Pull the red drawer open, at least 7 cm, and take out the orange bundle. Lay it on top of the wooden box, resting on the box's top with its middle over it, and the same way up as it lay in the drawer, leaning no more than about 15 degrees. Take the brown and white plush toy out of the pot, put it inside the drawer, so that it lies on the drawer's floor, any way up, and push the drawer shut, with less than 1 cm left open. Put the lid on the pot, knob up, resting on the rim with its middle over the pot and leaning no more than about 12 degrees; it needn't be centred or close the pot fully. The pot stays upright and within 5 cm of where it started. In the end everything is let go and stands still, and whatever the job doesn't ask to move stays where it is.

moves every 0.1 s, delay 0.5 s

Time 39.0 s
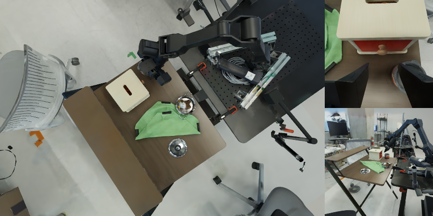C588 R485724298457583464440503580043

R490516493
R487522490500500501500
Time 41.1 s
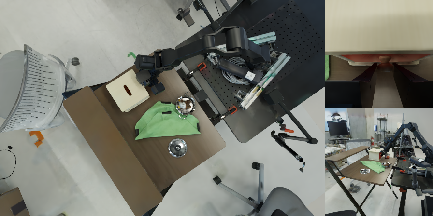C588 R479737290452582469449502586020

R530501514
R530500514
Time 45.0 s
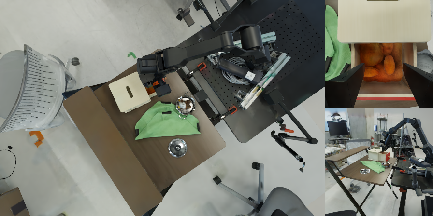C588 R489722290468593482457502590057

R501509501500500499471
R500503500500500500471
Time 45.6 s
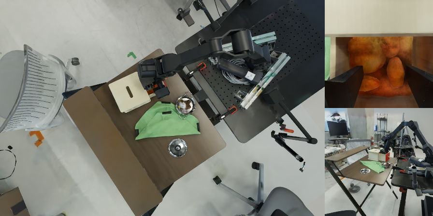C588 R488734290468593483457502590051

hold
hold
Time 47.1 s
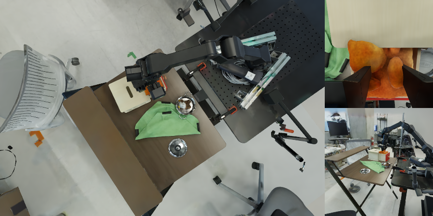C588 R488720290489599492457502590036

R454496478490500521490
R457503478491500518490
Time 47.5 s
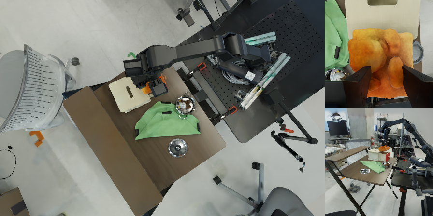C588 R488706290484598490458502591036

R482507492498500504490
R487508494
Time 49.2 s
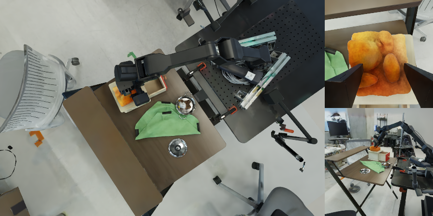C588 R465707279453585476457502590061

R561521480505514486500
R561522483503515487500
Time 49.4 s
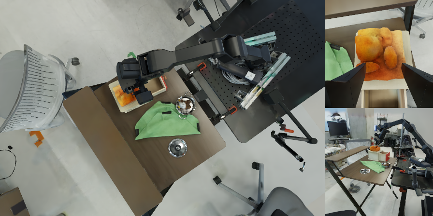C588 R471703280456587478460503591049

R562524485501515489500
R561526488501515490500
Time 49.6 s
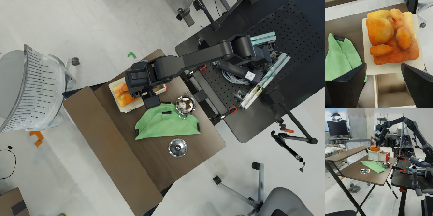C588 R485705275464592486469502595048

R560527490501515490500
R548531493500513492500
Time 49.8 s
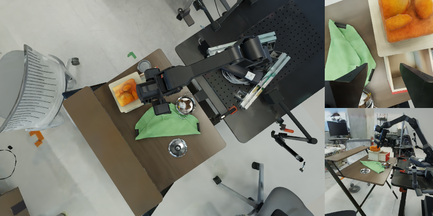C588 R494708272470595491476501597049

R536535495500510494500
R519532497500505497500
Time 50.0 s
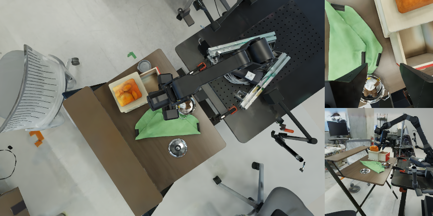C588 R507712268478597496486501599049

R508528499
R501516499
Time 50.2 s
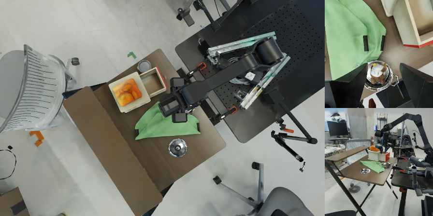C588 R522718266486599500499500600049

R500505499
hold
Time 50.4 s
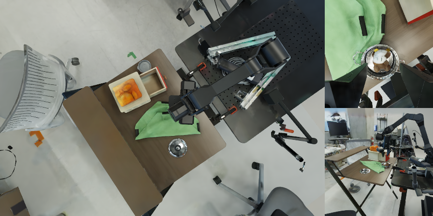C588 R529723265489599501506499600049

hold
hold
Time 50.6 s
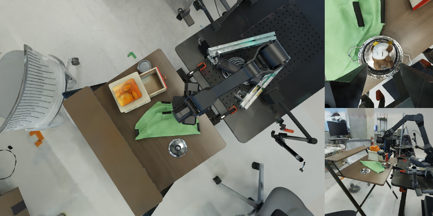C588 R532731265491600502509499600049

R499509498
R498519497
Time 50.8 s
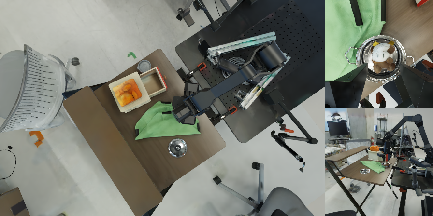C588 R532732265491600502509499600049

R499523498
R500521499
R500517500
R500514500
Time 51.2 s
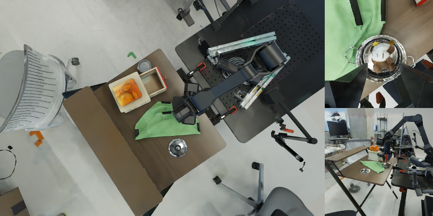C588 R532733264491600502509499600049

R501508501500500500478
R501503501500500500478
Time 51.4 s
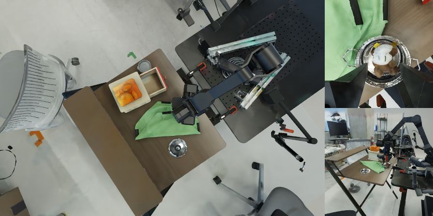C588 R532737264491600502509499600049

R501501501500500500489
R500500500500500500492
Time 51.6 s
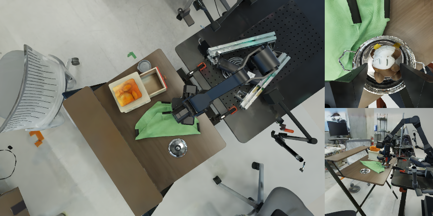C588 R532741264491600502508499600049

R500500500500500500492
R499500500500500500492
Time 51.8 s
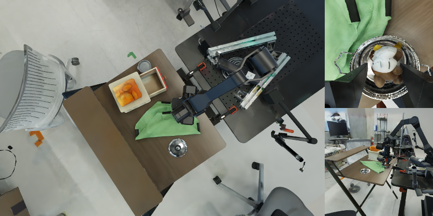C588 R532743264491600502508499600043

hold
hold
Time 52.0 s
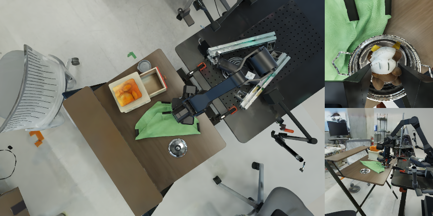C588 R532744264490600502508499600035

R500486500
R500473500
R495459500
R492453502
R475456506499492503490
R461464510499484506490
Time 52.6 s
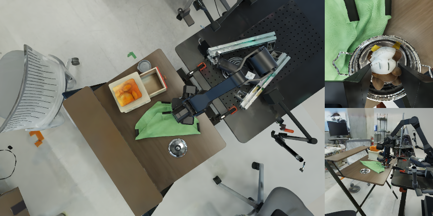C588 R532743264490600502508499600035

R448472515499479507490
R443475516499479507490
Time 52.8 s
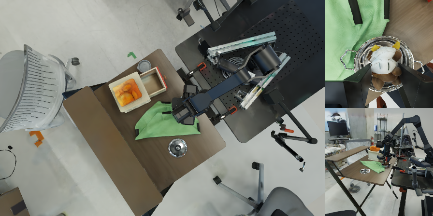C588 R532737264491600502509499600035

R446481523499480506490
R450485530499481506490
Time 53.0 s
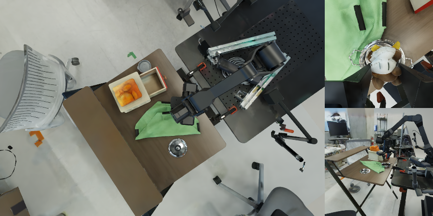C588 R529727264490599501507499600035

R461496541499484505490
R469502548499488504490
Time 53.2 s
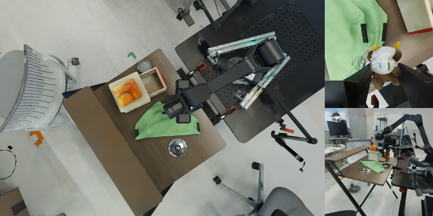C588 R520721267486599499495501600035

R480518539500492502490
R486529526500495501490
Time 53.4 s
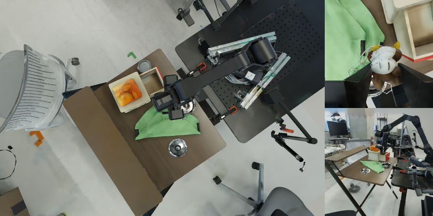C588 R508716270482598495480501598035

R492537510
R496539503501499499490
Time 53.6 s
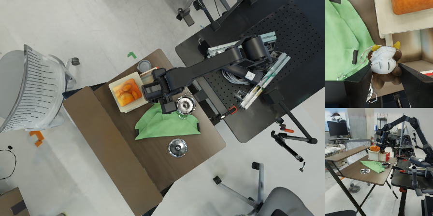C588 R499714277479597491468502595035

R496532498
R495526497
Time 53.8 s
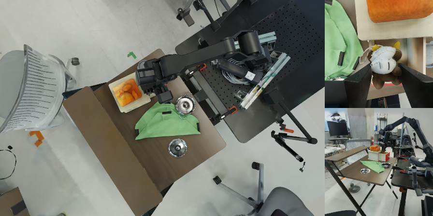C588 R492716289477597488460502592035

R495519498
R497516500
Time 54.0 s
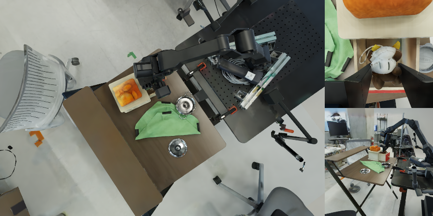C588 R491722291478597488458502591034

R499510500500500500516
R500505500500500499516
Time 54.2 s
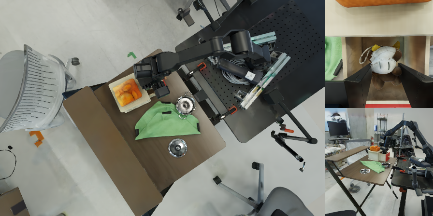C588 R490731290479597488457502590034

R500501500500500499511
hold
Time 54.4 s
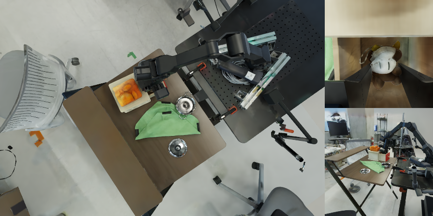C588 R490734290479597488457502590034

hold
hold
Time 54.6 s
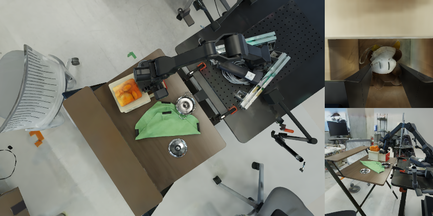C588 R489737290478597488457502590036

hold
R502487502499500501500
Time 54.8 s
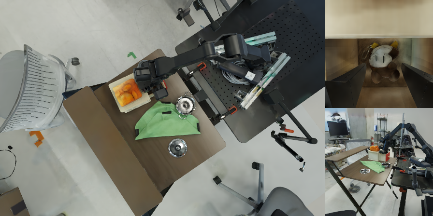C588 R489737290479597488457502590050

R504474503499500502500
R506461504499500503500
